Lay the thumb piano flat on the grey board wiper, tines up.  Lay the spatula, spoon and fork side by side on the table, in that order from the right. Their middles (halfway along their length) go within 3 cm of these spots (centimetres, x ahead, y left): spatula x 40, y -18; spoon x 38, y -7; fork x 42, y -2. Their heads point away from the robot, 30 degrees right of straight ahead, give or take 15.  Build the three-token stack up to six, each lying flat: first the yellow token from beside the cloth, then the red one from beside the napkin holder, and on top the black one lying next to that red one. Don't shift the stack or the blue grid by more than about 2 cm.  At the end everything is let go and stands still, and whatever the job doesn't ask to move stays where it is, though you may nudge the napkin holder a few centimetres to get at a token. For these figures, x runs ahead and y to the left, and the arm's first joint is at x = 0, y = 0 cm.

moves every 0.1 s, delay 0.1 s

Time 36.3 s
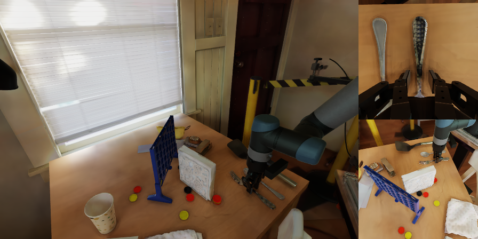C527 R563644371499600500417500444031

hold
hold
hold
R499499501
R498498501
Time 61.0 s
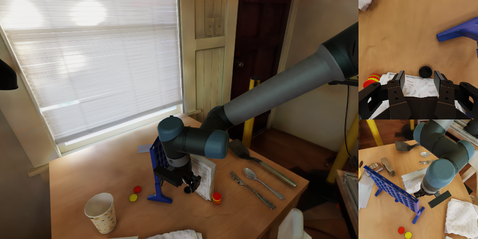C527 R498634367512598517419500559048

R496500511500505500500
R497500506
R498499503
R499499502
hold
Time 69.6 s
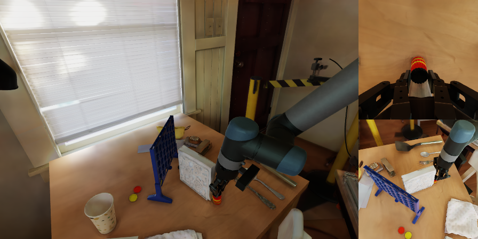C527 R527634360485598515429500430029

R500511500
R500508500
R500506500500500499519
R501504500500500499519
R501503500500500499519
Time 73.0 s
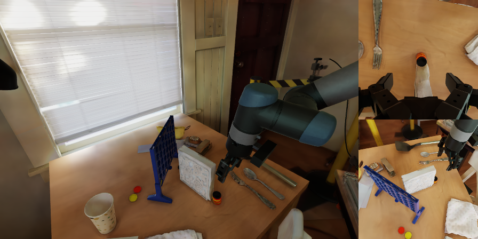C527 R533610357486598515429500430085

hold
hold
hold
hold
hold
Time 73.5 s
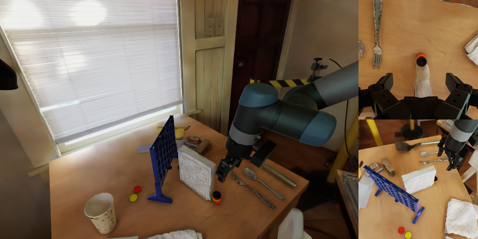C527 R533610357486598515429500430085

hold
hold
hold
hold
hold
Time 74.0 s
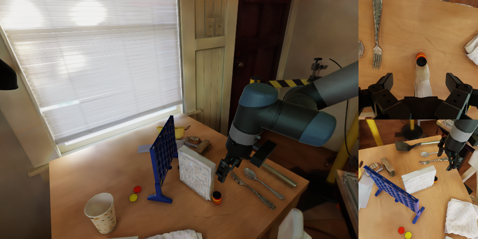C527 R533610357486598515429500430085

done
